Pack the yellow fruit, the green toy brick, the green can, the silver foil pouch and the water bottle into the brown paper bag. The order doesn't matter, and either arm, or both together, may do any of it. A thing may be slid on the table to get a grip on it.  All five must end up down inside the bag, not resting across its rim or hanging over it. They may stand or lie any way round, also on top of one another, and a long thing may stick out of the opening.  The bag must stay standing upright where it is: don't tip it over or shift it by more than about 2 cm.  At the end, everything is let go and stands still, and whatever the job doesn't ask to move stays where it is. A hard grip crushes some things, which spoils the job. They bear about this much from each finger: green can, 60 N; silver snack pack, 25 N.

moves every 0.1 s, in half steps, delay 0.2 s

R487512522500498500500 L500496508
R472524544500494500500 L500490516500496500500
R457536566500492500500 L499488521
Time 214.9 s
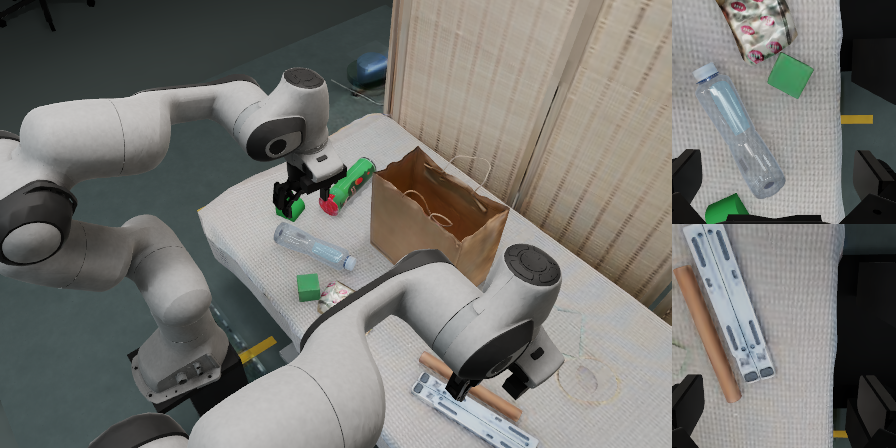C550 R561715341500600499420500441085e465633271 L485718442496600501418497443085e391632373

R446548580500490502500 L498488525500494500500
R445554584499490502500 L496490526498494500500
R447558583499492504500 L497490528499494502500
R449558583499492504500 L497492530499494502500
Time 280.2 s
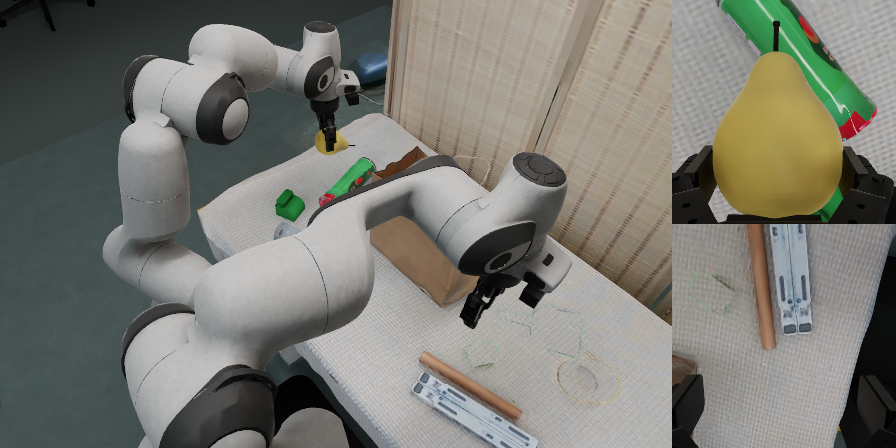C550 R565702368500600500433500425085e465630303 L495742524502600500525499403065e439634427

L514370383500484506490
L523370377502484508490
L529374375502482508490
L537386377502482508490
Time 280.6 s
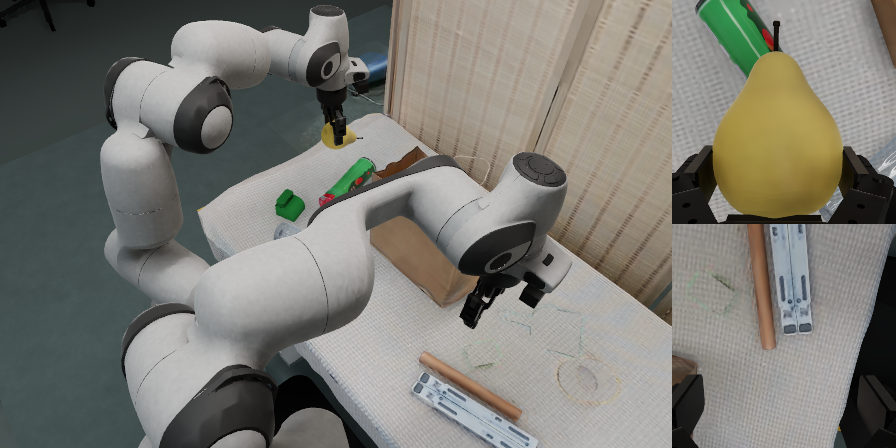C550 R565702368500600500433500425085e465630303 L501726513503600498533498406065e435630417

L545398382502480508490
L547422400502482510490
L545440417502484510490
L545456431502486510490
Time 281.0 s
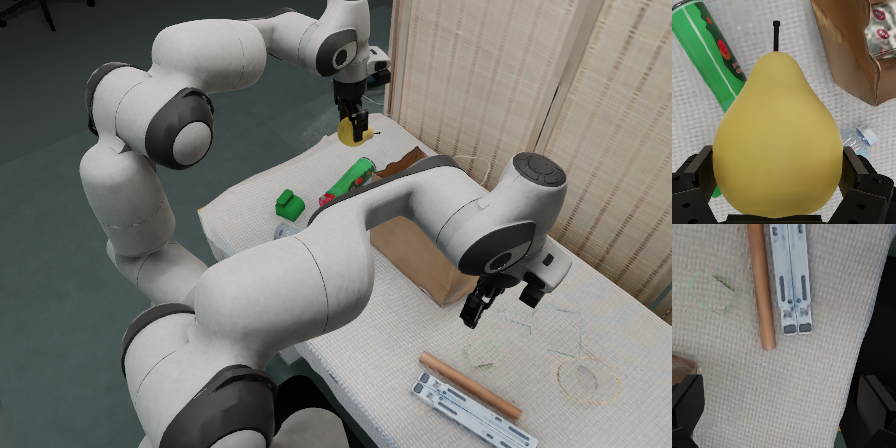C550 R565702368500600500433500425085e465630303 L512710496504600498543497410065e432627408

L523470453502490510490
L527480458502490510490
L535486460502490510490
L549492459502488510490
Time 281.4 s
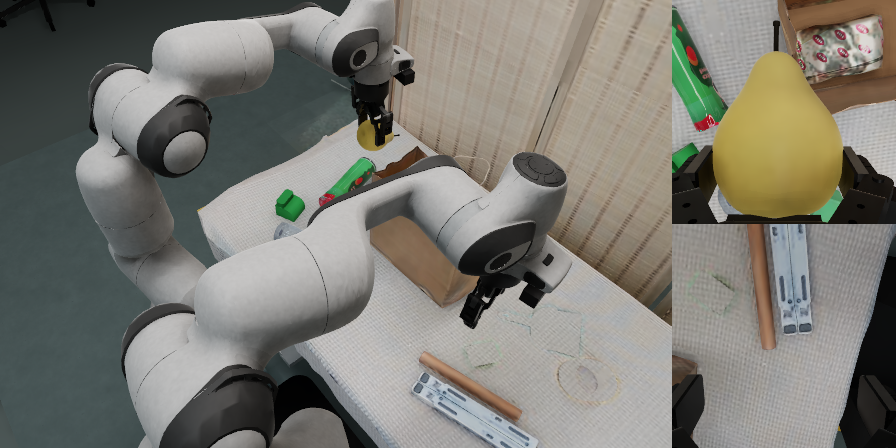C550 R565702368500600500433500425085e465630303 L523704485504600498550497413065e433626405

L541494467502492510490
L548502469502492510490
L550506471502492510490
L559508471502490510490
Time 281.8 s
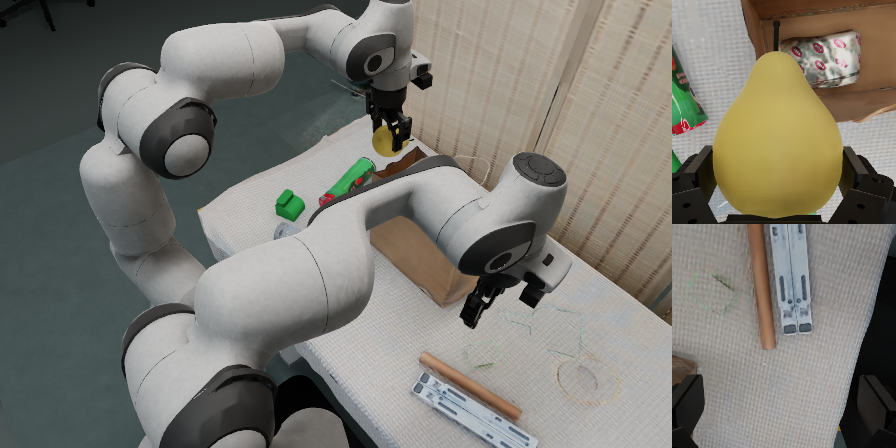C550 R565702368500600500433500425085e465630303 L533703479504600498554496416065e435627406

L546506478504492509490
L550506477504492509490
L554506476504492509490
L564506474504490509490
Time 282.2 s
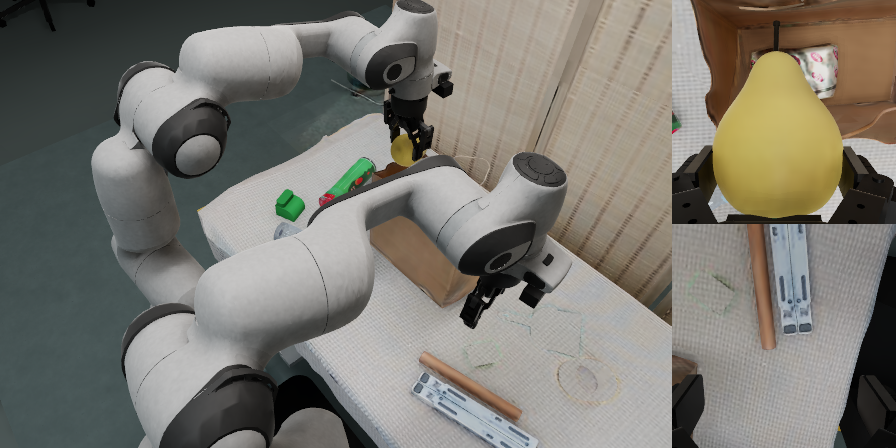C550 R565702368500600500433500425085e465630303 L542705474504600497558496419065e440628409

L549504480504494509490
L541526483504494509490
L532546488504494509490
L525554494506494509490
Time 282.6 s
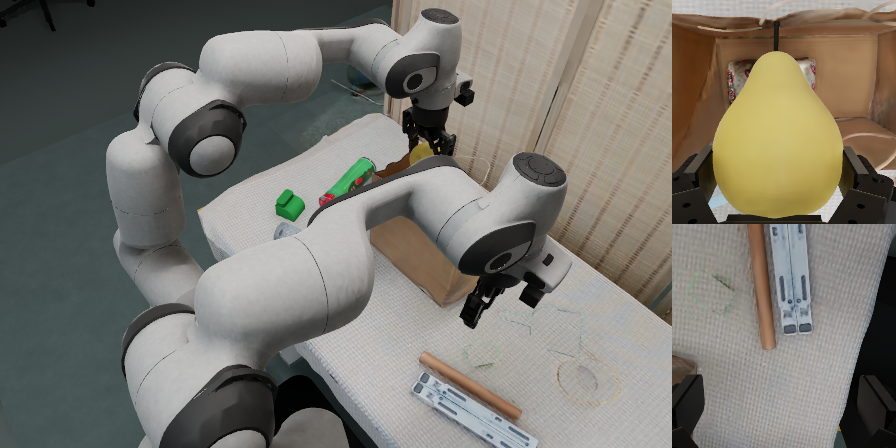C550 R565702368500600500433500425085e465630303 L553708468504600497562495422065e446631412

L509568502508496506490
L494576508508498506490
L476580512508500506490
L464586513508500506490
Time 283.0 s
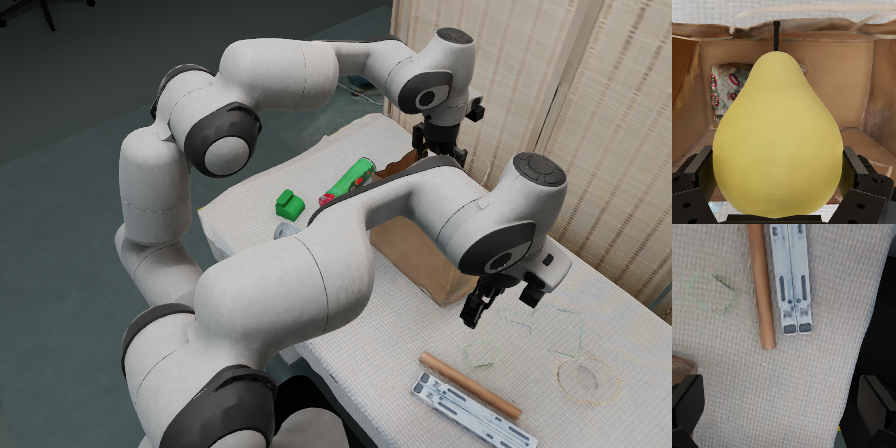C550 R565702368500600500433500425085e465630303 L558719467502600496564496424065e451634414

L458586515507500504490
L456584515507502504490
L454584516507502504490
L454586514507504504490
